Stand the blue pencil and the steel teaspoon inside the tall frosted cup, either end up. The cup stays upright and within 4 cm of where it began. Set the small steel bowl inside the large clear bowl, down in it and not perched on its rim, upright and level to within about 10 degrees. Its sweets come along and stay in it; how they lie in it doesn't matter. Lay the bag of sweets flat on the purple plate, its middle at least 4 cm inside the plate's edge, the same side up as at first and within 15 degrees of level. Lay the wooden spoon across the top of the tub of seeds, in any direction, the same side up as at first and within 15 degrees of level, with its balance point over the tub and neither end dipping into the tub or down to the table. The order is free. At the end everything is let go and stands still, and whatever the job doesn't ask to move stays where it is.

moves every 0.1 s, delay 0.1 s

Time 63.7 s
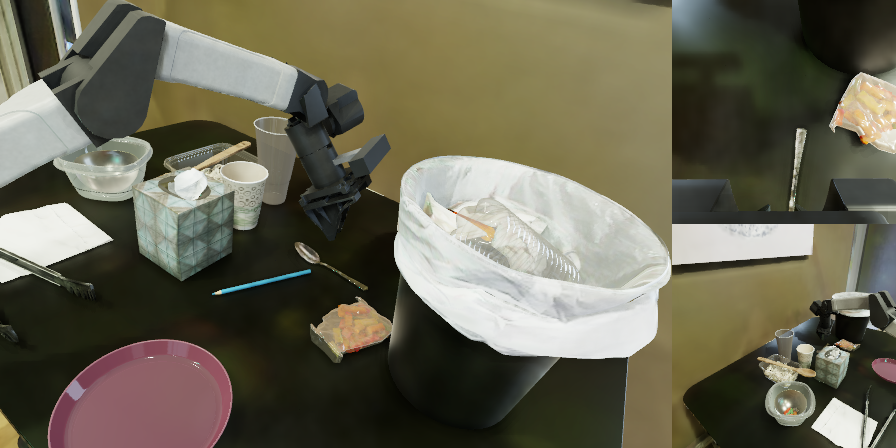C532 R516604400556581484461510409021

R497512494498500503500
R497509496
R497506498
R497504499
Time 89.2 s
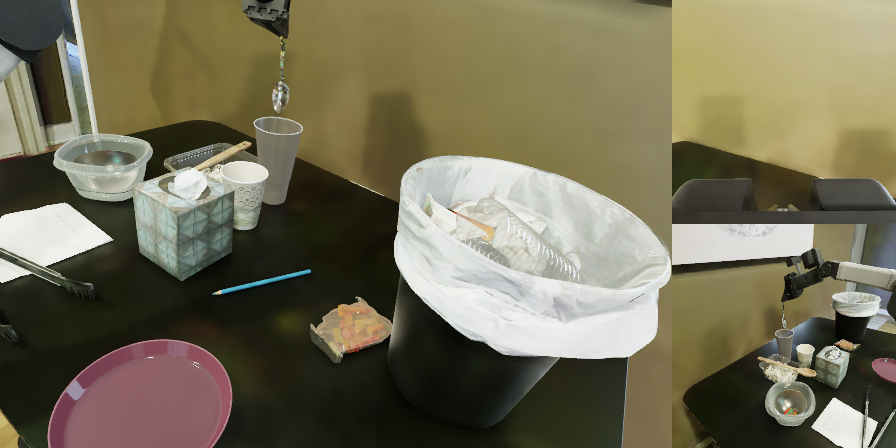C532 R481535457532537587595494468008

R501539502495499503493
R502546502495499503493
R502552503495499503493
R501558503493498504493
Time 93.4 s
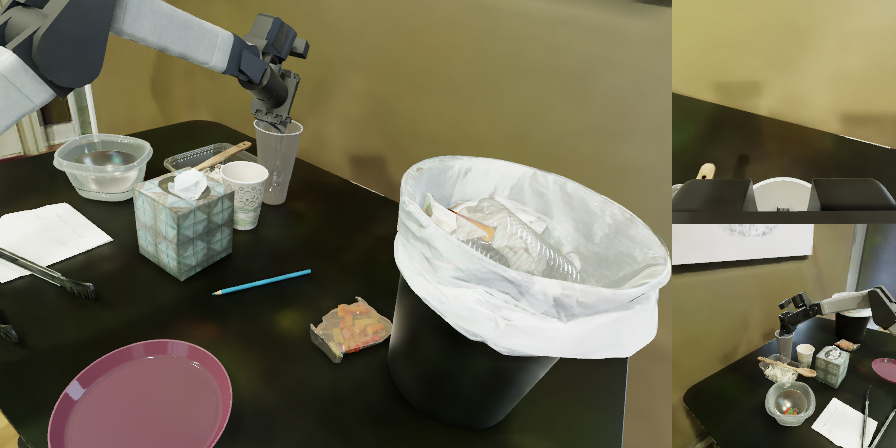C532 R483582461525551582596499472008

R500498500500500500512
hold
hold
hold
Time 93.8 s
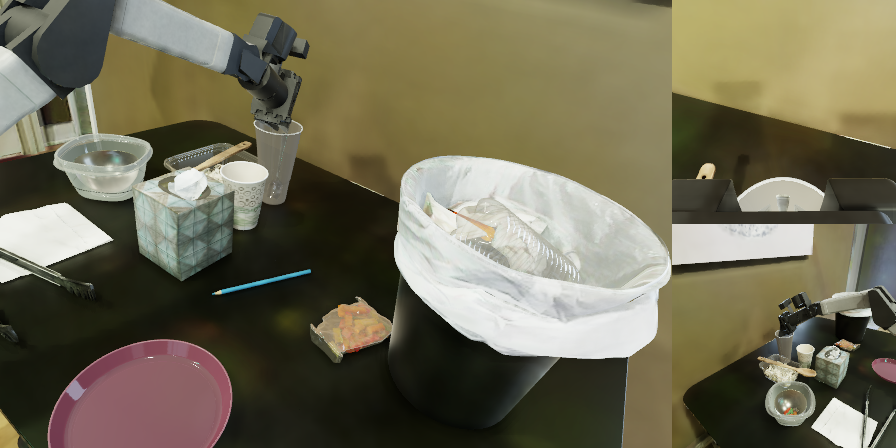C532 R483582461525551582596499472020

R500498501
R500497501
R500497501
R500492501
R500488500501500499500
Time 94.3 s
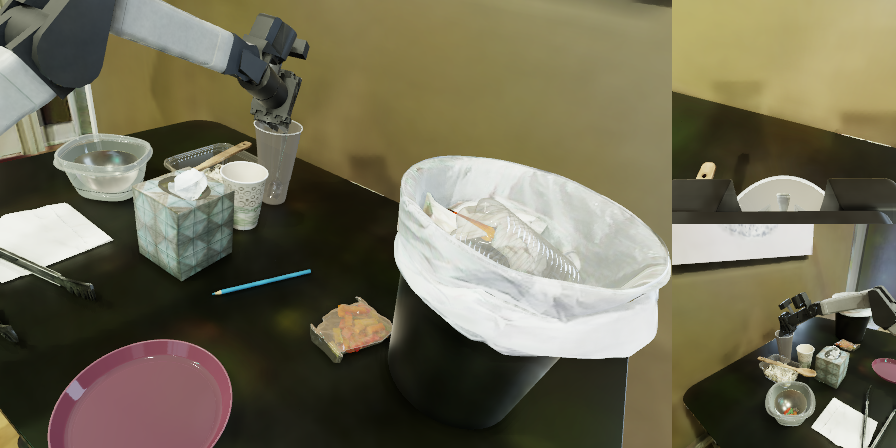C532 R483583460524552582596499472020

R500475500503500498500
R499464499504501497500
R499452497505501496500
R499440496506502495500
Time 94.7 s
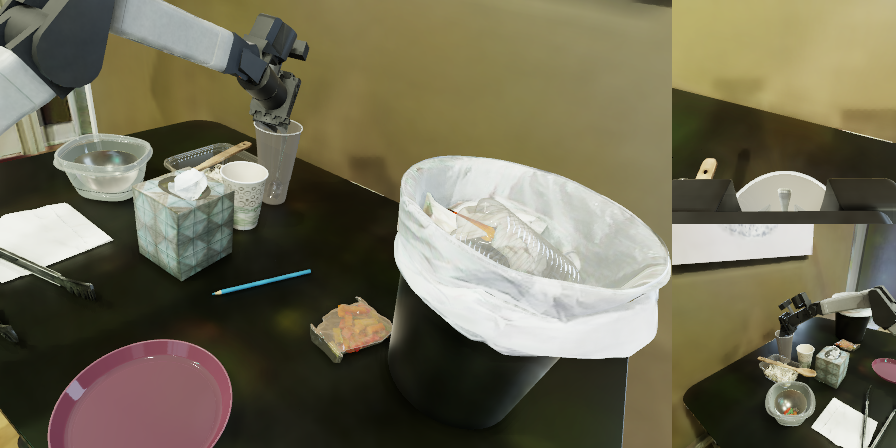C532 R482582459524553581596500472020

R502436490505503497500
R505440484504505498500
R512449474502509501500
R518457464499512504500
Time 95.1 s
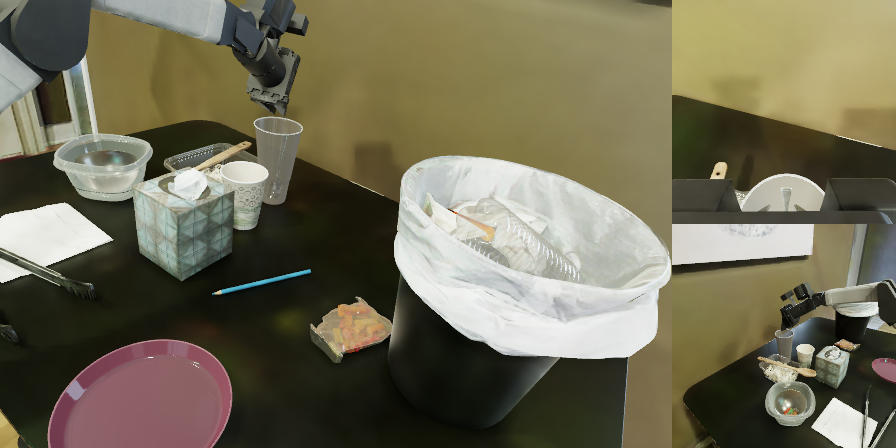C532 R482570455525554581596500471020

R523466455497516507500
R526471451496518508500
R525480450494519509500
R524487451493519509500
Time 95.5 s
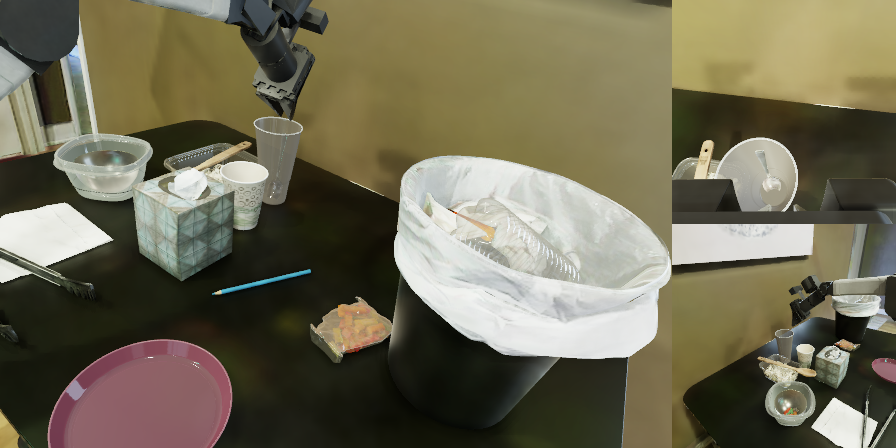C532 R488569439528567569589508456020

R523499453491520509500
R523512453489520509500
R524530453486520511500
R524549451483520513500
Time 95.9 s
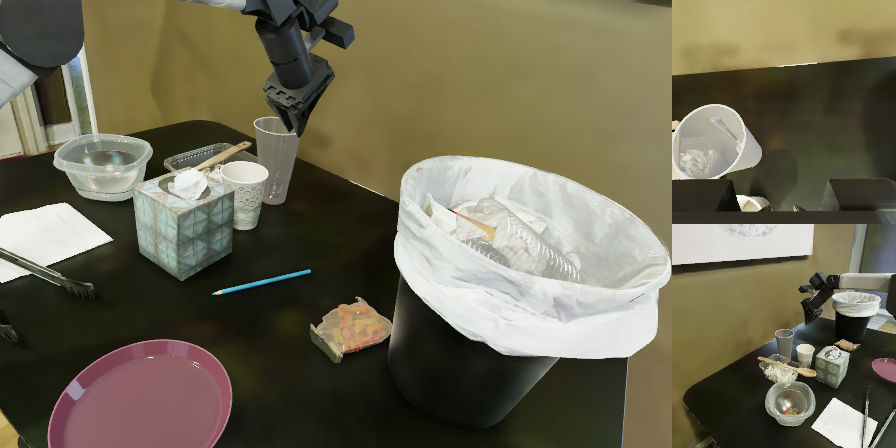C532 R493570422530579554579511439020

R523566450481520514500
R521576449480520515500
R519572453481519513500
R519564457483517510500
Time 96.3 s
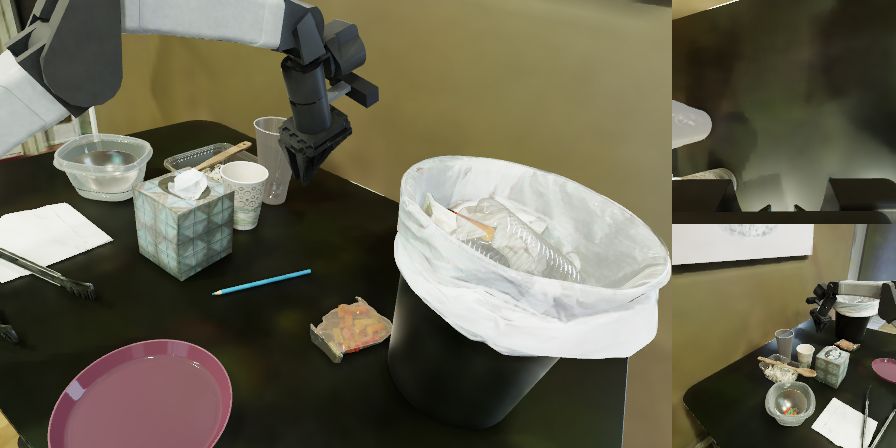C532 R499590405523593530564509424020

R516554466487514506500
R514548472489512504500
R509540480492509503500
R506536485494507502500
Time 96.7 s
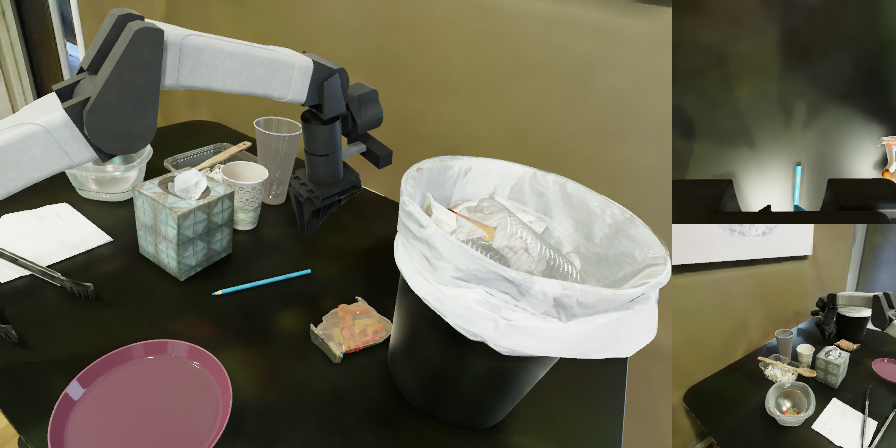C532 R503604395519597516555503417020

R503528491496505501500
R501524492496504501500
R497521492496503503500
R497519493496503503500
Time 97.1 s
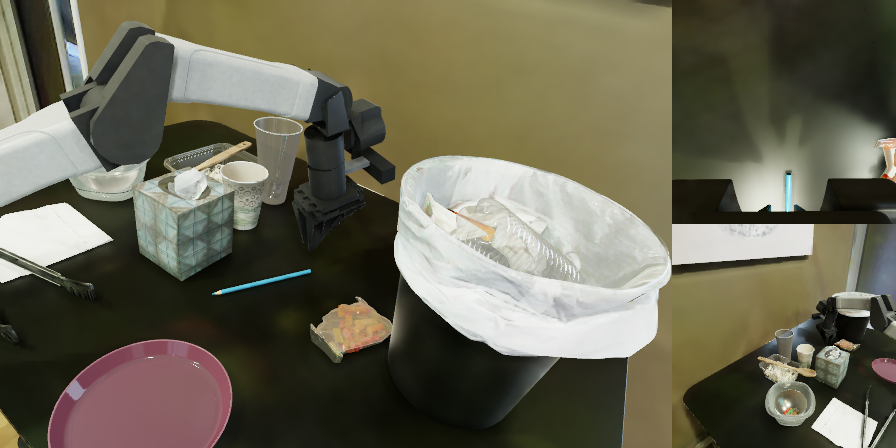C532 R504607395520597515553502415020

R498519493496503503500
R498518493497503502500
R500515495497503501500
R500513494497503501500
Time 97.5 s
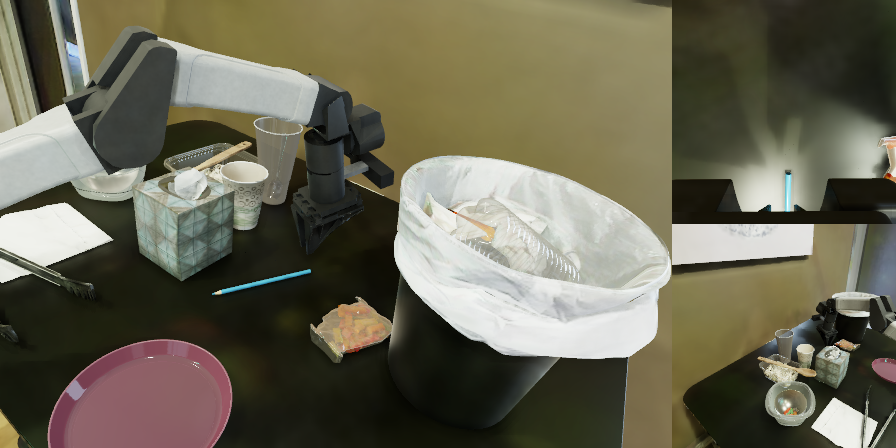C532 R504609394520597514553502415020

R498511494497502502500
R499509496
R499506498
hold
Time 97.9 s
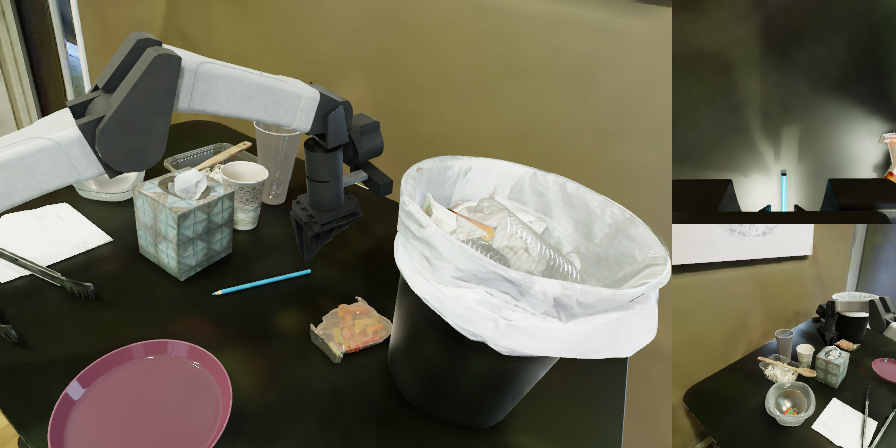C532 R503613392517598511551500414020

R503496502
R503495502
R502497502
hold
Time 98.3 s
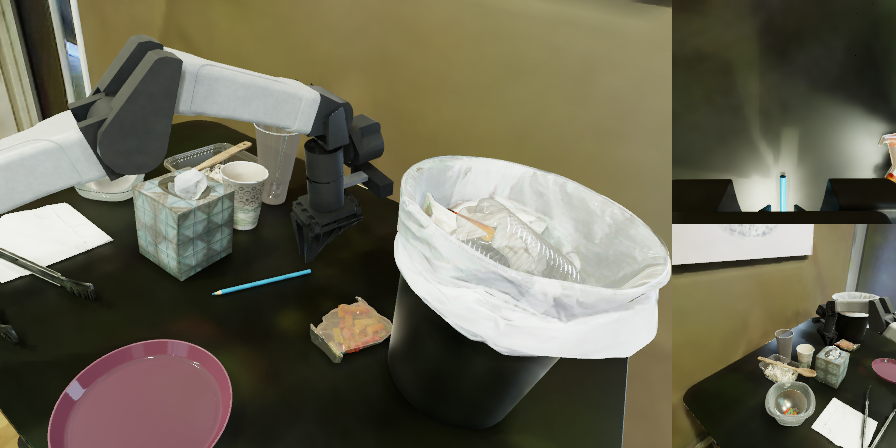C532 R504612393518598511551500414020

hold
hold
R499502500
R499501500
hold
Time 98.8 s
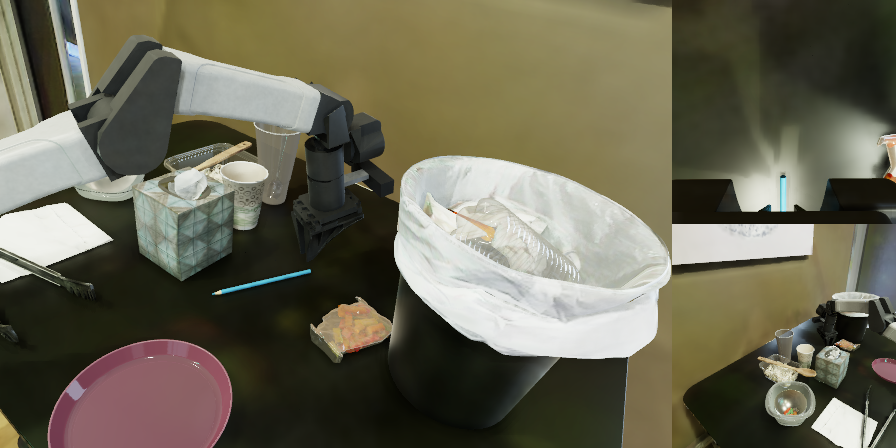C532 R504612393518598511551500414020

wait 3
R500504500
R500508500
R500514500
R498521498500500501500
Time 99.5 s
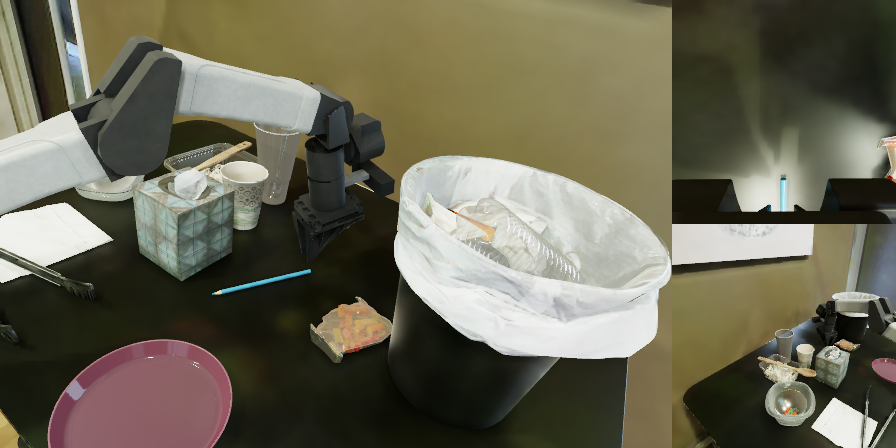C532 R505612394520597513551501414020

R495525496
R493524494498501503500
R495517496
R495515496
